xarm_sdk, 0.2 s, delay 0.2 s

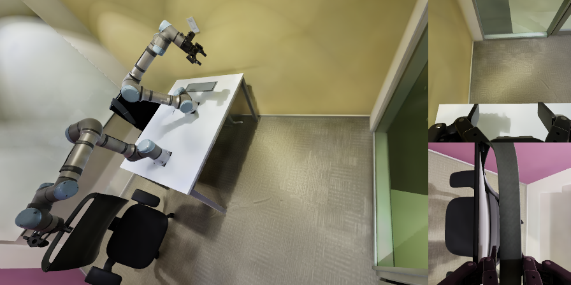R 12 -912 359, -52 -23 -82, -83 -7 55, 32. L 373 344 425, 49 2 -87, 1 -100 -1, 88. Camera 1159 -544 970, -56 37 -74, 82 38 -42
right.set_servo_cartesian([12.4, -911.7, 359.1, 146.2, -8.8, -79.4])
right.set_gripper_position(307)
left.set_servo_cartesian([372.9, 344.3, 425.5, -179.1, -29.6, 0.0])
left.set_gripper_position(849)

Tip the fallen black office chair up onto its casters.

right.set_servo_cartesian([-18.3, -916.7, 363.1, 148.4, -8.9, -79.7])
right.set_gripper_position(311)
left.set_gripper_position(850)
